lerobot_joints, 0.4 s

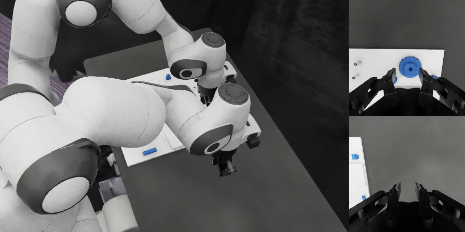R joints 3 -11 10 -149 3 138 -32, 415 -157 187, 0 0 -100, -5 -100 0, 32. L joints -11 22 -2 -129 2 152 -57, 532 134 60, 1 0 -100, -4 -100 0, 50. Camera 86 -585 1140, 24 54 -80, 91 -41 0
{"right_j1.pos": 3.1, "right_j2.pos": -11.0, "right_j3.pos": 9.6, "right_j4.pos": -149.4, "right_j5.pos": 3.2, "right_j6.pos": 138.3, "right_j7.pos": -32.2, "right_grip.pos": 38, "left_j1.pos": -10.9, "left_j2.pos": 22.0, "left_j3.pos": -1.7, "left_j4.pos": -128.8, "left_j5.pos": 2.1, "left_j6.pos": 151.6, "left_j7.pos": -56.8, "left_grip.pos": 59}

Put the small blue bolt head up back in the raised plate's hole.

{"right_j1.pos": 3.1, "right_j2.pos": -11.0, "right_j3.pos": 9.6, "right_j4.pos": -149.4, "right_j5.pos": 3.2, "right_j6.pos": 138.3, "right_j7.pos": -32.2, "right_grip.pos": 37, "left_j1.pos": -4.6, "left_j2.pos": 7.0, "left_j3.pos": -1.2, "left_j4.pos": -147.1, "left_j5.pos": 0.1, "left_j6.pos": 149.4, "left_j7.pos": -47.9, "left_grip.pos": 59}
